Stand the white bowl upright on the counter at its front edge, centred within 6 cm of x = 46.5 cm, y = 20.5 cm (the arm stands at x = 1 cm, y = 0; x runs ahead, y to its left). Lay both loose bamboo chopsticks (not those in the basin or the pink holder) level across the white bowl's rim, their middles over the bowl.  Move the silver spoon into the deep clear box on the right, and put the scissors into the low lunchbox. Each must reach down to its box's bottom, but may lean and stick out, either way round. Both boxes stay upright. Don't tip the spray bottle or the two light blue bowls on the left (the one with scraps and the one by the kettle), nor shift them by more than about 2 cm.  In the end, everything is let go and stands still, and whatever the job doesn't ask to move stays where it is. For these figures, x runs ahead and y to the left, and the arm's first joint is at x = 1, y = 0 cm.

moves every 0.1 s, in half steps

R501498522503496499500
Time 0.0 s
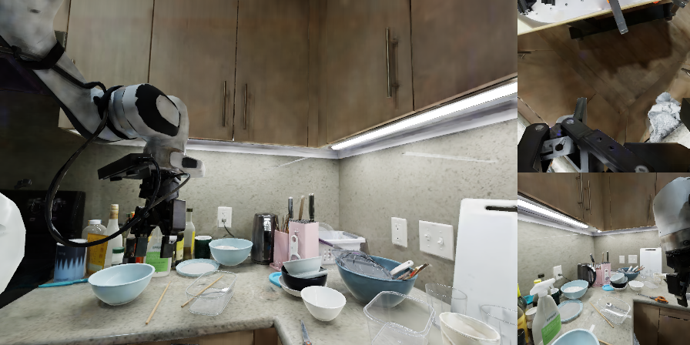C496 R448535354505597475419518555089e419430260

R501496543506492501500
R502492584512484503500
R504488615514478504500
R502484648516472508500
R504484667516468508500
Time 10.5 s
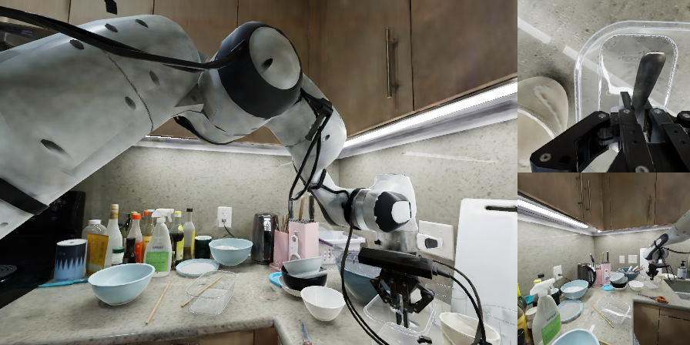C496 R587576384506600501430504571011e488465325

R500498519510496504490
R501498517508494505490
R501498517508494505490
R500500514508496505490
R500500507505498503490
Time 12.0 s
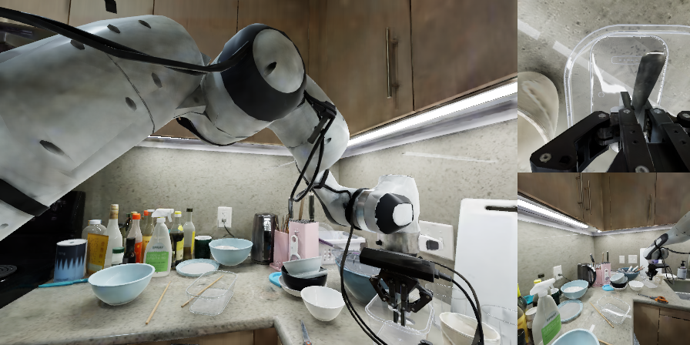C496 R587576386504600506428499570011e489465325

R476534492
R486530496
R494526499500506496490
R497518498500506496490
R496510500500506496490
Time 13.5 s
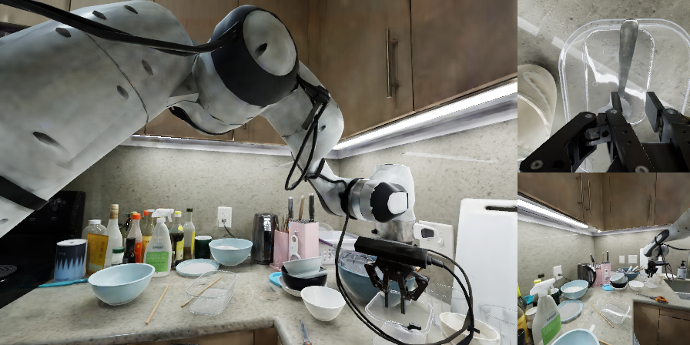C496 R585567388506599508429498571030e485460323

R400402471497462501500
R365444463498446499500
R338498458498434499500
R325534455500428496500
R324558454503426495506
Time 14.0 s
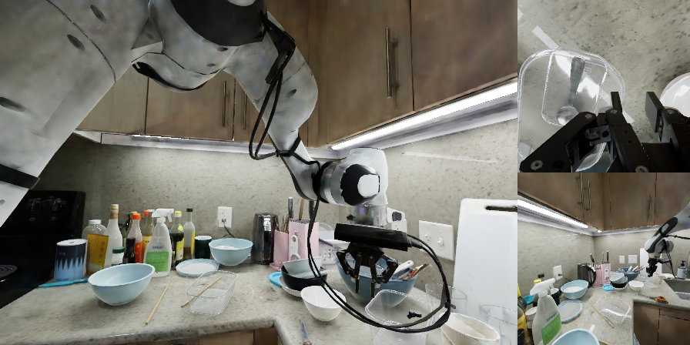C496 R566560387504599511413498549030e475446317

R325566455506426494506
R336568457508428495506
R344566459508430495500
R377564466507442497500
R409564476507454497500
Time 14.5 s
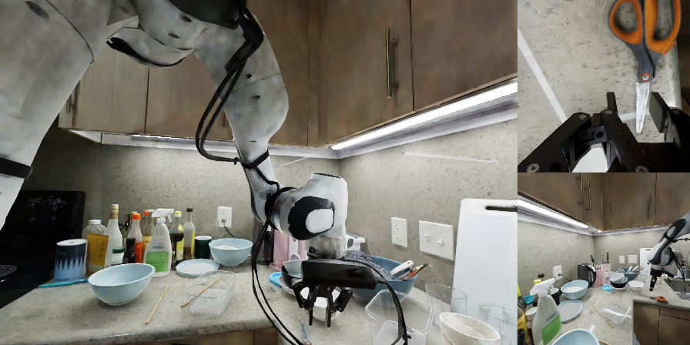C496 R536577383499599515400498509038e468440313

R447550486505470496500
R475542494504480498500
R494530499502488497500
R502522501503492499500
R505512503503492499500
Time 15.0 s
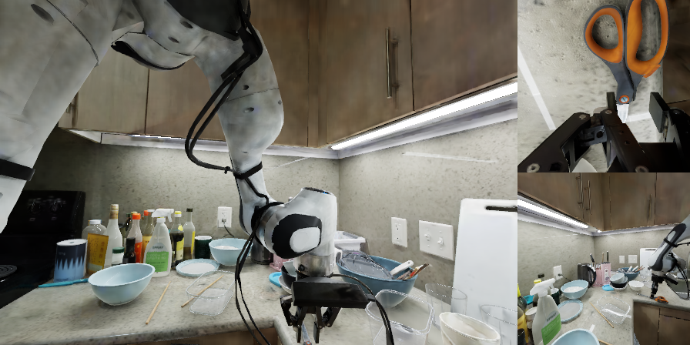C496 R529585381498599516400499498038e469441314

R505506503503492499500
R504502505503494499500
R504500505503494499500
R504500505503494499500
R504500505503494499500
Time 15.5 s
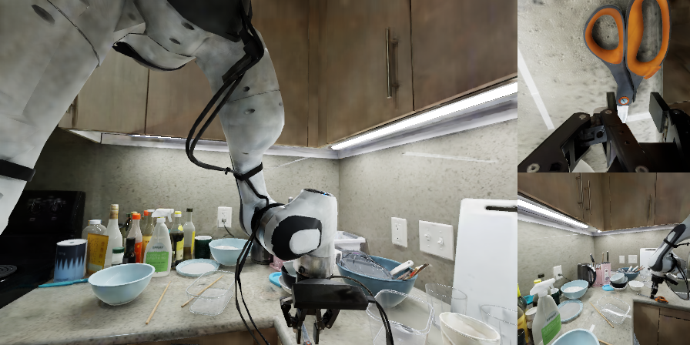C496 R529586381498599517400499497038e470441314

R505500503
R505500503
R503500502
R502500504
R502500504
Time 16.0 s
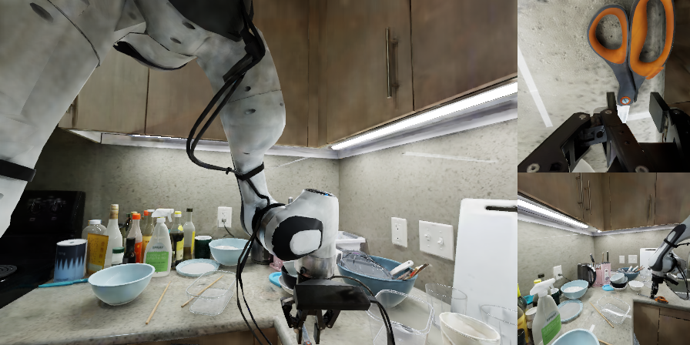C496 R529586381498598518400499495038e470441314

R502500504
hold
hold
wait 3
R499512502498498499500
R498524503498496499500
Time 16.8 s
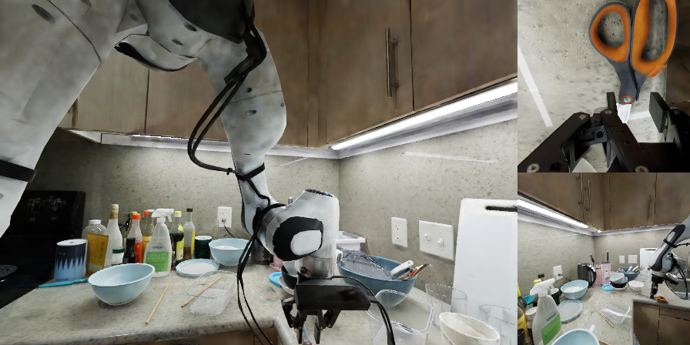C496 R530586381498598518400499495038e471442314

R499530506
R499532506
R500522507
R501512506
R501504506
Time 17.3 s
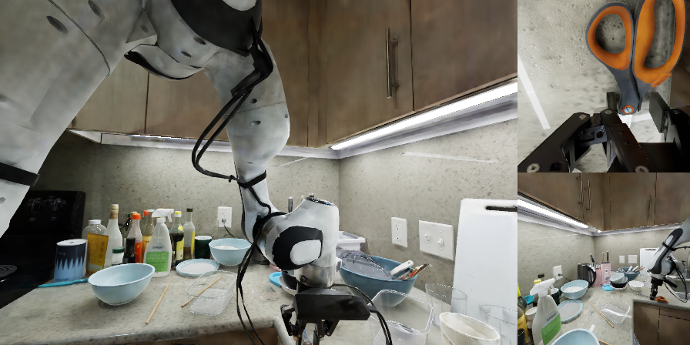C496 R529590382497598517400498494038e473444316

R502500504
hold
hold
hold
hold
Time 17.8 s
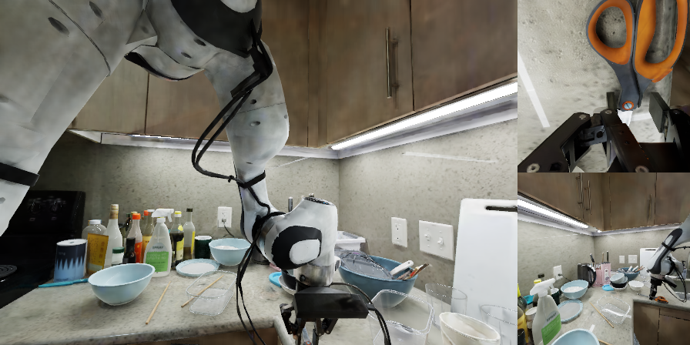C496 R529590383498598518400499493038e473444316

R503500495498498499462
R503500495500500500462
R500500496500500500466
R499500497500500500476
R499500497500500500477
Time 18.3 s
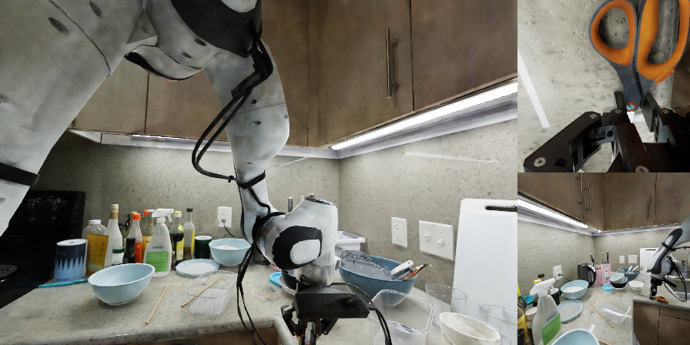C496 R529590383498598517400499493023e473444316

R499500497500500500477
R499474497500500500477
R499450497
R499408497
R498372496
R475354510496502502490
R455352524492506502490
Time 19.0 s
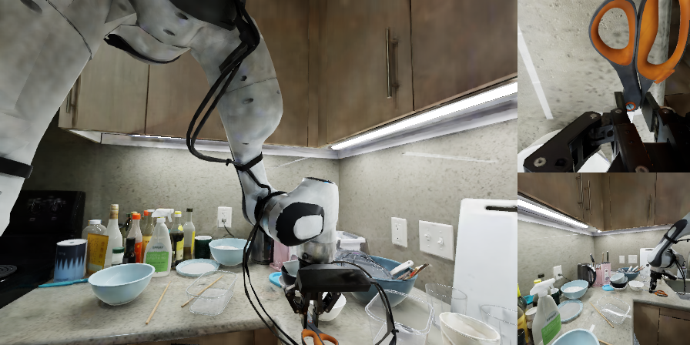C496 R531576385499598518400501492023e466439312

R422384550486512503490
R395416574482514503490
R381442586479516503490
R379458592479518503490
R381464586477520502490
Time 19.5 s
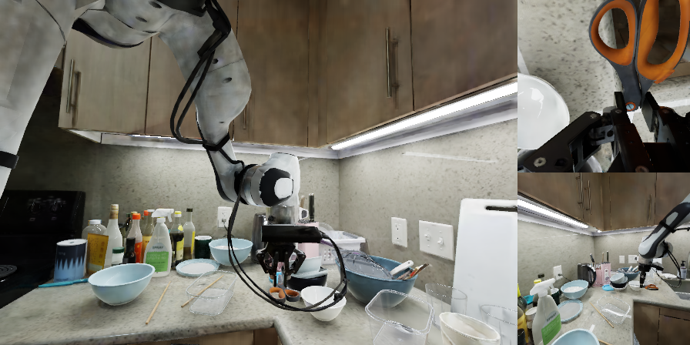C496 R512563400500600508400500497023e455434312

R382466580477520502490
R379474573477520502490
R374480570476520504490
R368490561476520504490
R365496555476520504490
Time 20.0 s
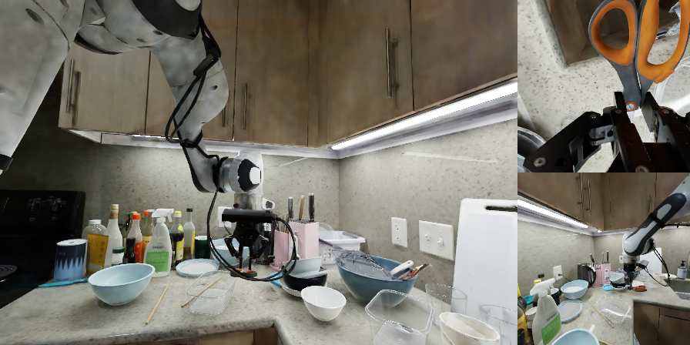C496 R490559413499600498400500506023e451435318

R362500548477520502490
R359500544476520501490
R381518537477516502490
R402536533480514502490
R443560523486512500490
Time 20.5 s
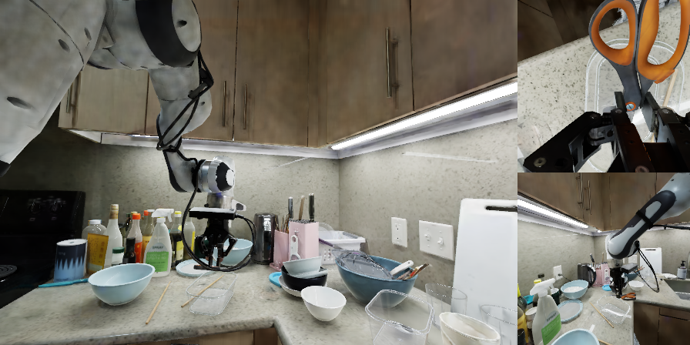C496 R463563421497599486401499514023e448440326

R472580515490510501490
R491574511493508500490
R500562512496506500490
R500538512498506499490
R500520512
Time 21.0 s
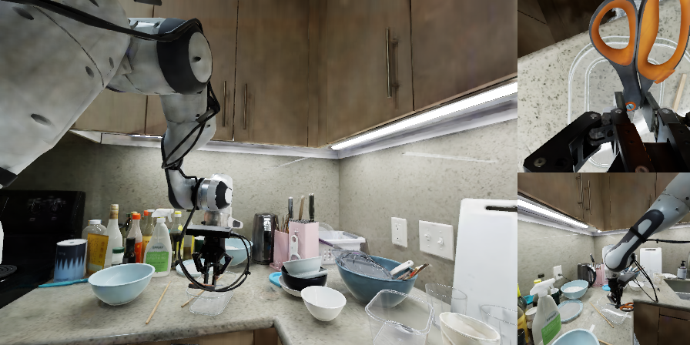C496 R461576422496598482401499515023e450446334

R498504511
R497494508
R497492508
R496492507
R497492505
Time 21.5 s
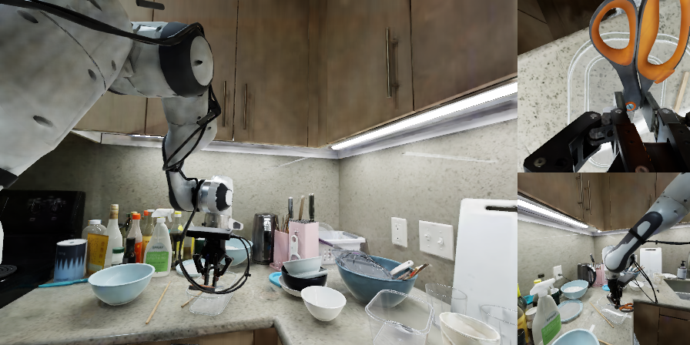C496 R462577423496598483401499516023e451446335

R497492505
R495494504
R496494502
R497496498
R498498496
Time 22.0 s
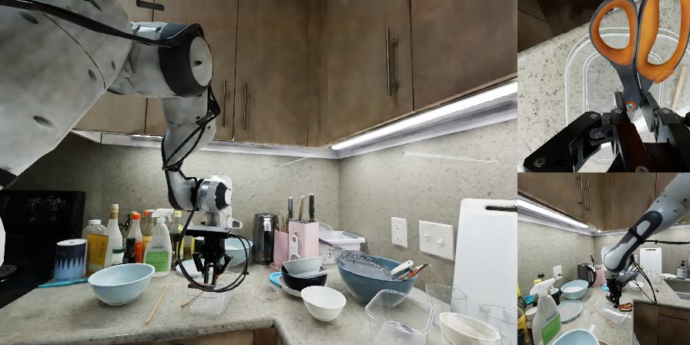C496 R461576424497599484402500518023e450446335

R500498496
R501498494
R500498496
hold
hold
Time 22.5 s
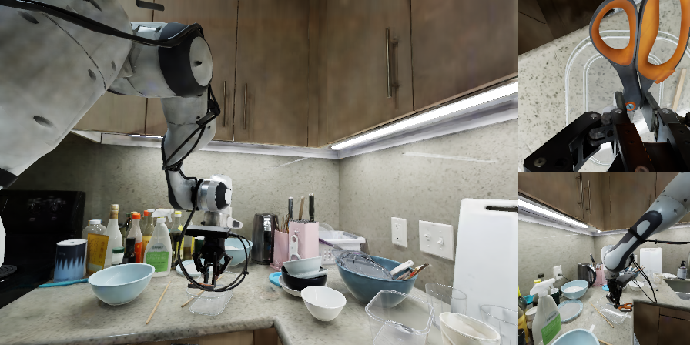C496 R461576423497598483402500518023e450446335

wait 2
R504506509500496500490
R506512518499492502490
R504520517499492502490
R502528513501494503490
R499530506501494503490
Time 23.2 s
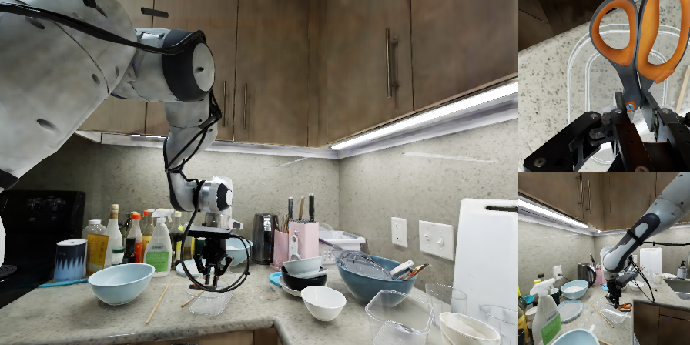C496 R462578424497598482401500517023e451448336

R498526503
R499518506
R499510509503496502490
R500506512503496502515
R500506512504496500515
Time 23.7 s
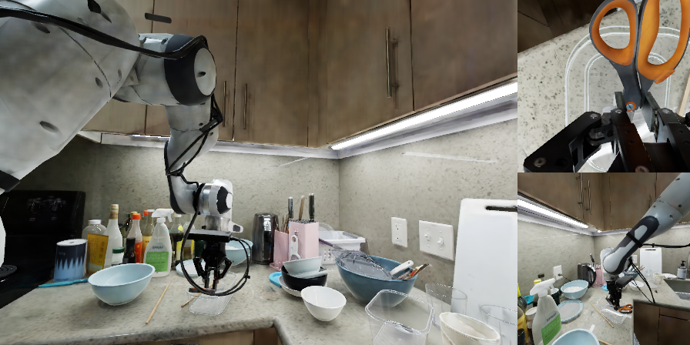C496 R462580424497598481401500517026e451449337

R500506512503496502515
R499506506503496502507
R500480504
R499452502
R490414508502498501500
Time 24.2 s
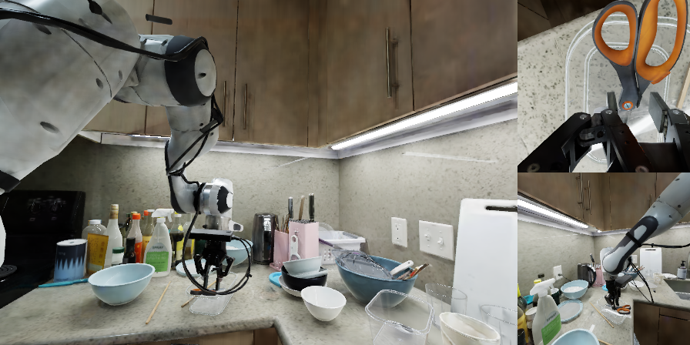C496 R462578426497599483401500514037e451449337

R479380508
R435386528502492501500
R398406547506484501500
R365454517511478502491
R353496479511474502491
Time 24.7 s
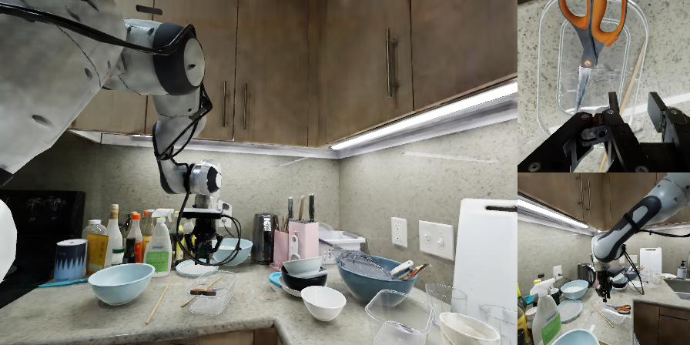C496 R452564435499599488400500506034e446445334

R368528420512474503490
R388544374513474501500
R411550348514476500494
R425552336513478498500
R451562363511484497500
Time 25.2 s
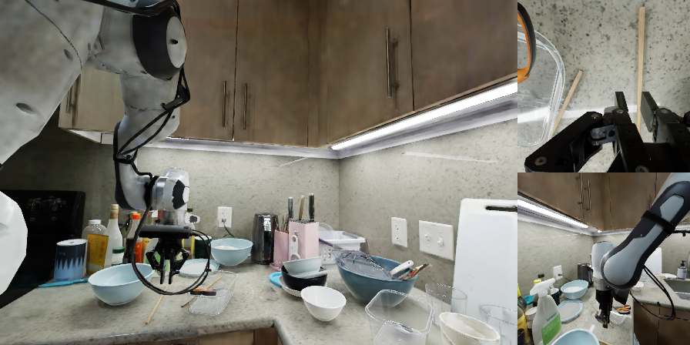C496 R426575419498600497401498487021e440439328

R471572395508490498500
R493566432507494497500
R505558458
R508540476
R504530486501506498500
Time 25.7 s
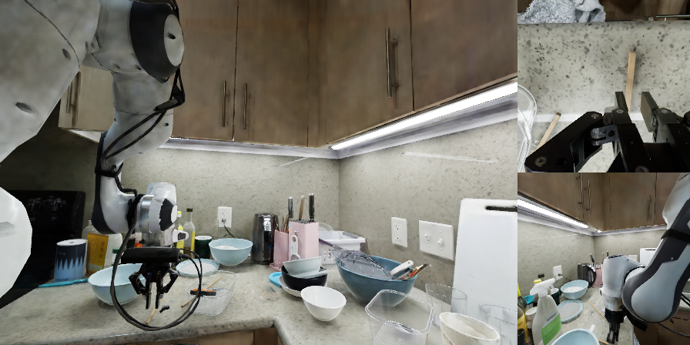C496 R424586410499600500402499481021e439439328

R502516489499506497500
R502508489499506497500
R501502491499506497500
R503500492501508498500
R503500492501508498500
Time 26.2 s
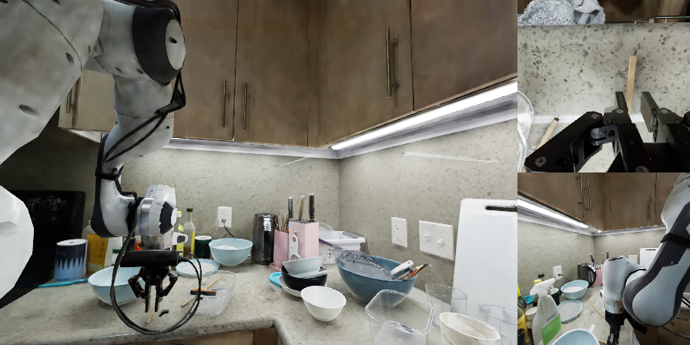C496 R424588409499600500402499480021e439440329

R503500492501508498500
R503500492
R501500491
R501500491
R501498494
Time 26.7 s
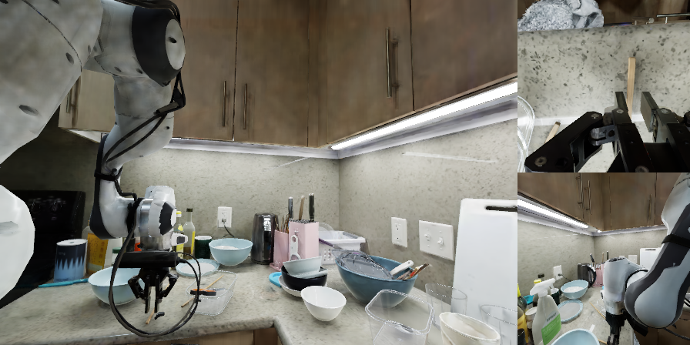C496 R424588409499600500401499484021e439440329

R502496497
R501496498
R501494498
R501496498
R501496498
hold
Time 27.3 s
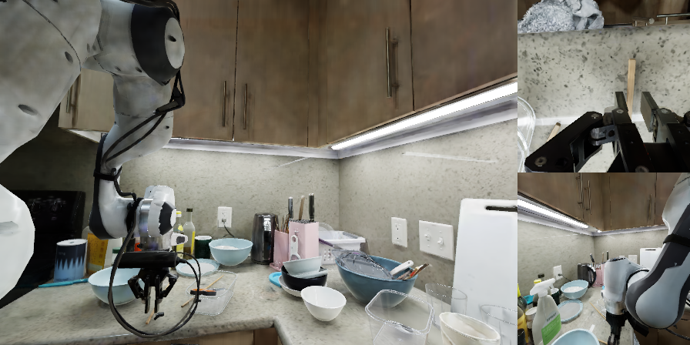C496 R424588408499600500401499484021e439440329

hold
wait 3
R500508500
R500514500
R498516499
R497518501
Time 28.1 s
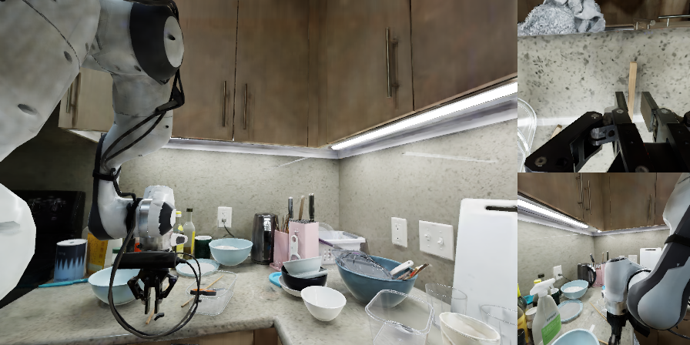C496 R424588408500600500401500484021e439439328

R496518502
R497518505
R496518507
R496520507
R496520507
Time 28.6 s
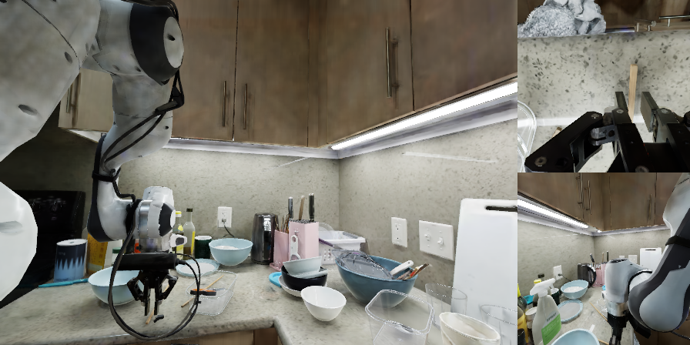C496 R424589407500600500401501484021e439440329

R496520507
R496516507
R496516507
R496514507499500502479
R496514507499500502479
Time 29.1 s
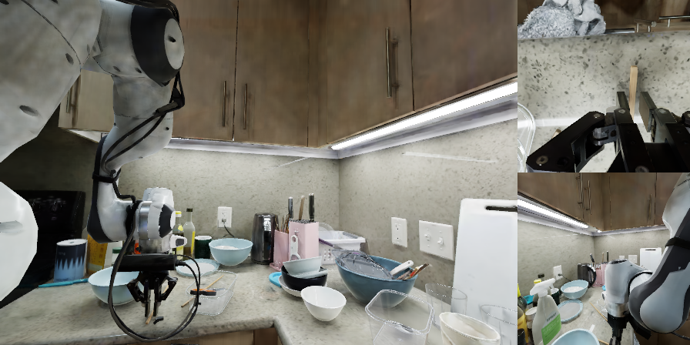C496 R424590407500600500401500484013e439440329

R496512507499500502482
R496510510499500502492
R497508508
R499508506
R498484503
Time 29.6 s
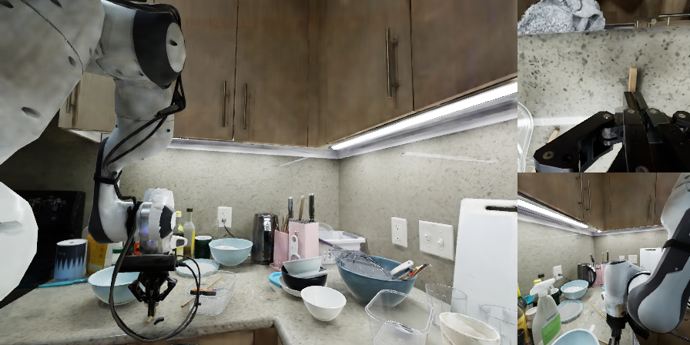C496 R424590408500600501401500484004e439441330

R498458499
R499416497
R500376493
R517346487497502501496
R532334480498504499496
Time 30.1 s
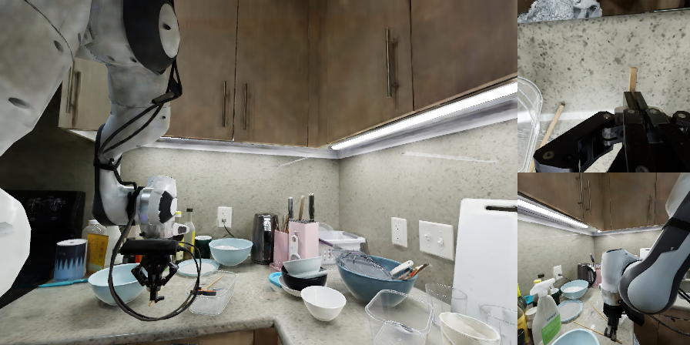C496 R423581411499600500401499486004e438437325

R579356467498518499496
R619386456498530499496
R652414449497540501496
R668434442496546502496
R668440442496548502496
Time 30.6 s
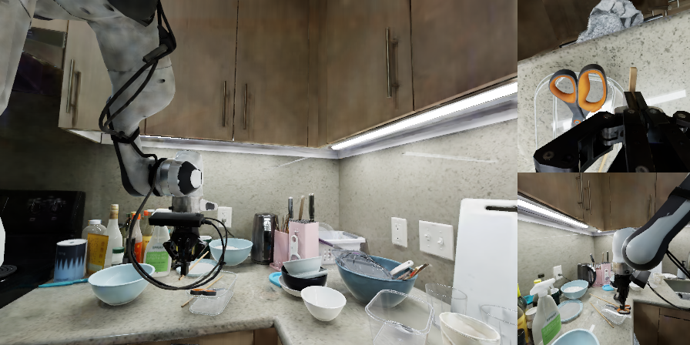C496 R449561409501600501401501511004e438430310

R660440444498548503496
R652440449498550503496
R649436454498552503496
R647438460500554504496
R648440463500554504496
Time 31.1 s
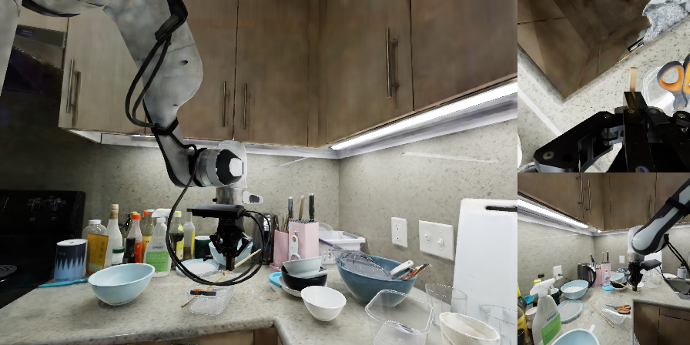C496 R483554402502600500409502542004e442429307

R649448465500554504496
R648454470499556506496
R651472474500556507496
R652488479500556507496
R643514483500552507496
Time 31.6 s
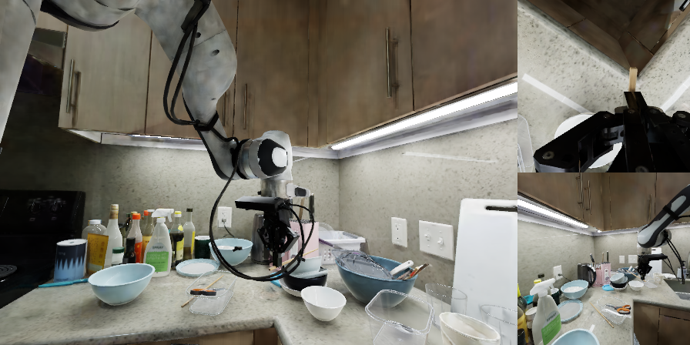C496 R515549396503600501430502571004e450431308

R633532486499548509496
R590558495499534509496
R554576503500524507496
R519588512503512507496
R499590516504506505496
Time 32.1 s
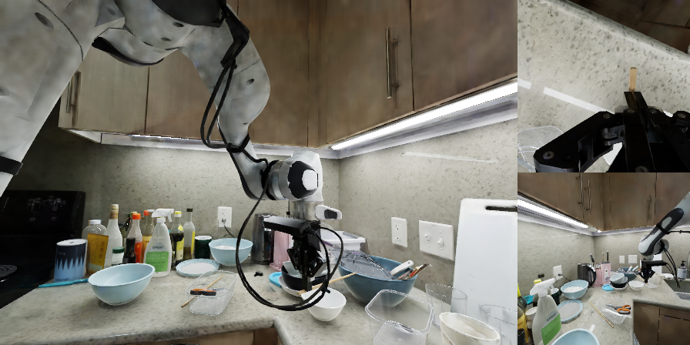C496 R531564393502600498444503583004e461438317

R493570515504504505496
R493550512504504505496
R493524512505504503496
R494506513505502503496
R493492512505502503496
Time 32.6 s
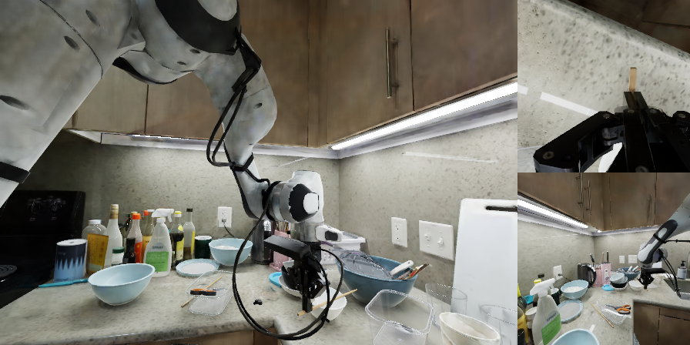C496 R531575393501600498444502583005e465443321

R489488510505502503496
R490488508505502503496
R490488508505502503496
R490488508505502503496
R490488508505502503496
R489488507
R491490504
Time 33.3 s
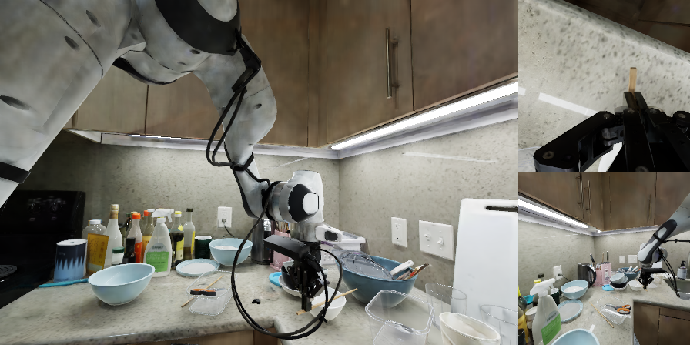C496 R531575394500600499446501584005e465443321

R492490502
R496490500
R498490496
R499492494
R497496493
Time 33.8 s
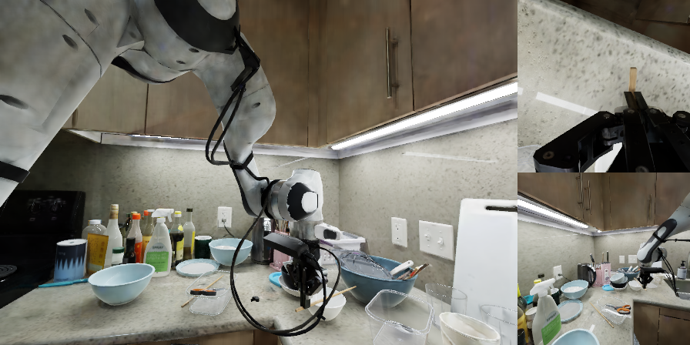C496 R531574395500600500446500584005e465442321

R498498492
R498500492
R497500493
R498500496
hold
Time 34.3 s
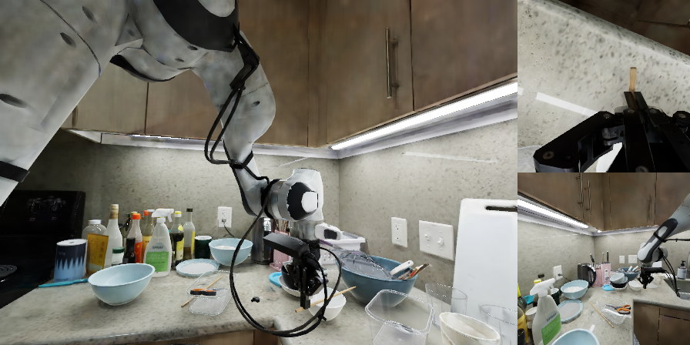C496 R530573394500600500445500584005e465442320

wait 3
R500506500
R503512499
R503512499
R503510502
R504510505500500500514
R504510505500500500512
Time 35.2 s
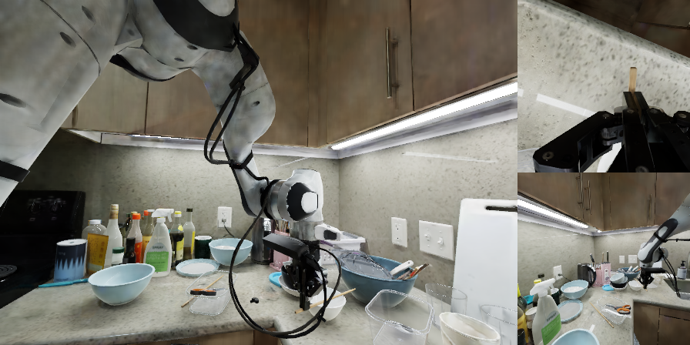C496 R530574394500600500445500584006e465442320

R504508505500500500510
R504508505
R505486508498498499500
R504462509498496499500
R501450533487478490500
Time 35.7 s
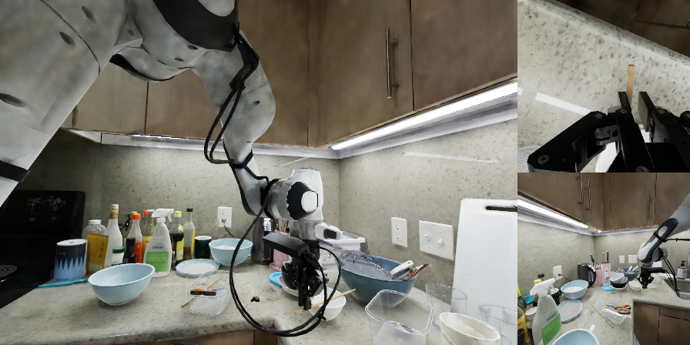C496 R530573395500600500444500583016e464442321

R496442552477460484500
R493452576469440471508
R491468594464430463508
R498488598465426457510
R507504599467428454500
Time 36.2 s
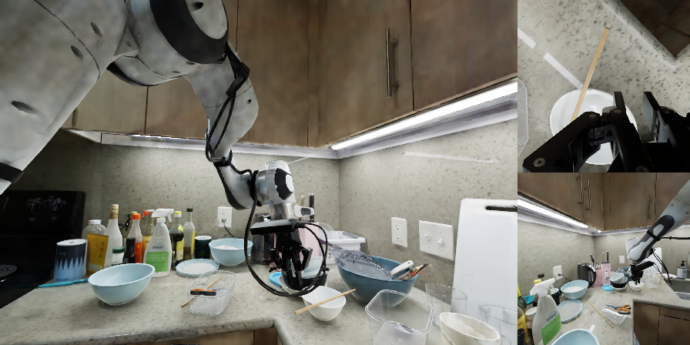C496 R526565409521597488419524553026e460443326

R523524580474438458506
R537536565479448461500
R545538545487466471500
R549538531494478480500
R543528522497490486500
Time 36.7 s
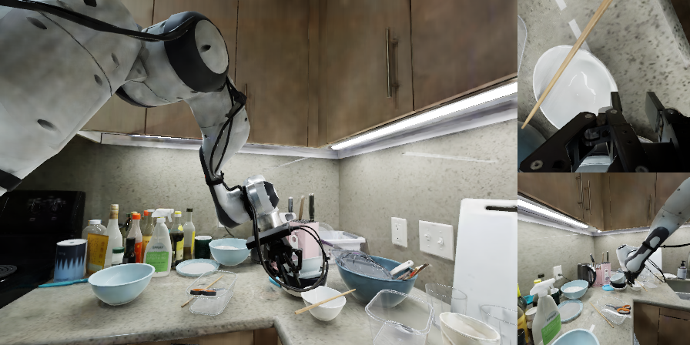C496 R527572416539591486413541527030e458449334

R536516518500494488500
R528506520501496491500
R522500518501496491500
R519496519501496491500
R517496518501496491500
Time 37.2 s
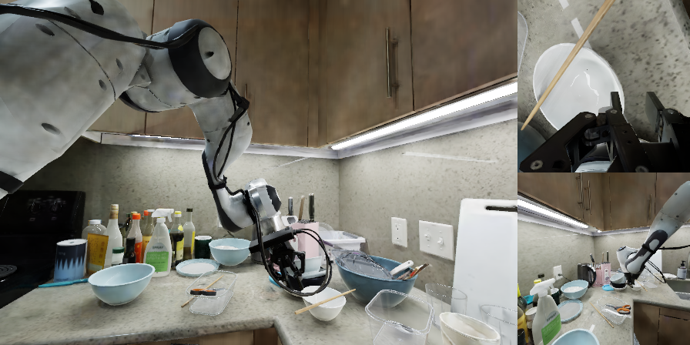C496 R529573416540591486413542527030e459450335

R517498518501496491500
R518498516501496491500
R515500514501498494500
R510500511
R505500508
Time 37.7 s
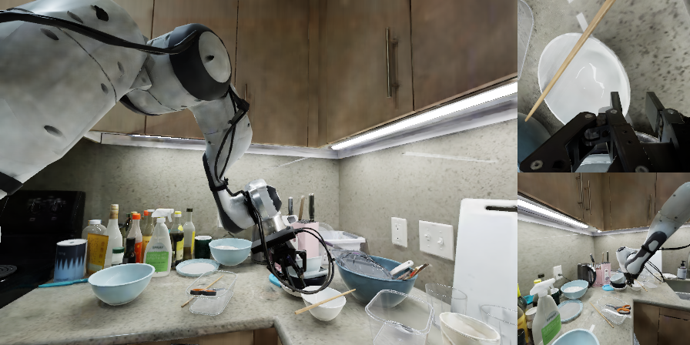C496 R531573418543589487414545525030e459451336

hold
hold
hold
hold
hold
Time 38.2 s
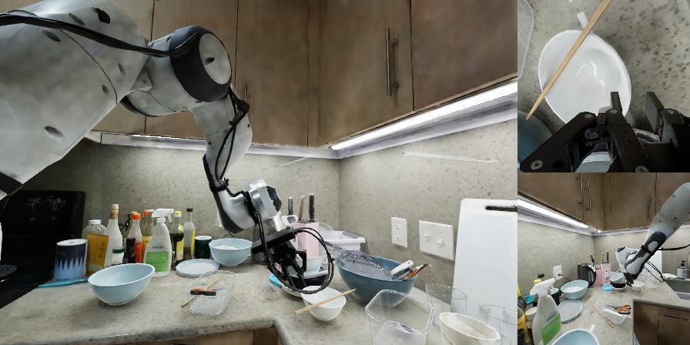C496 R532573419543589487415545526030e459452337

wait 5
R509520496
R520538494
R525546494
R525548494
R519534500
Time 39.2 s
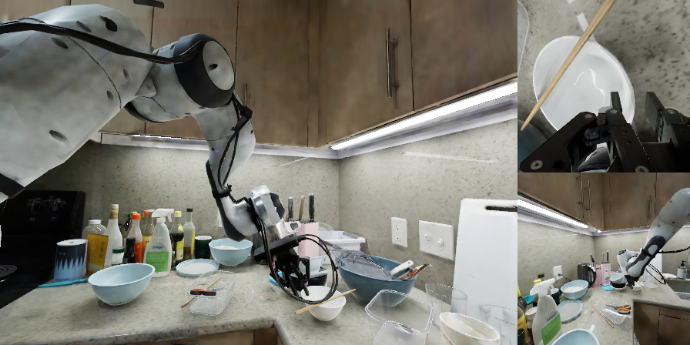C496 R534579417543589486414545526030e461454338

R513518506
R509506508
R506502509
R506500506
R504502505
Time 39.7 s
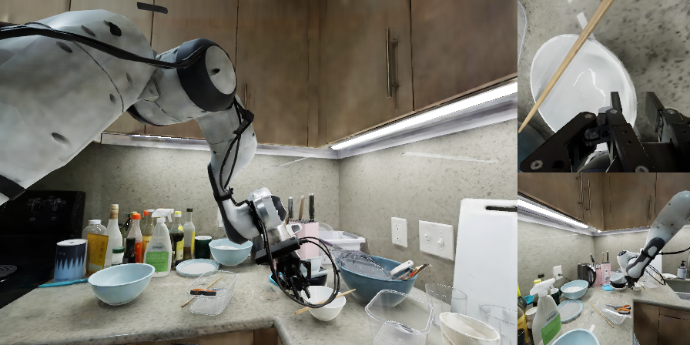C496 R535580418543589487415545526030e461455339

R503504502500498500470
R503504502500498500470
R502504501500500500473
R499502502500500500483
R499500502500500500493
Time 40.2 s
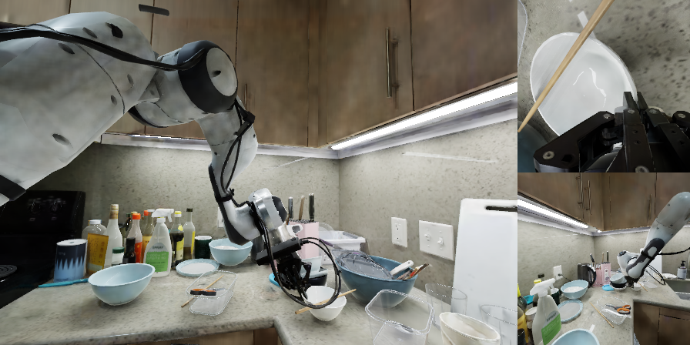C496 R536580418544589487415546525004e462456339

hold
R494472499
R492446497
R471416487500494500496
R450392471499490502496
R412384445497482501496
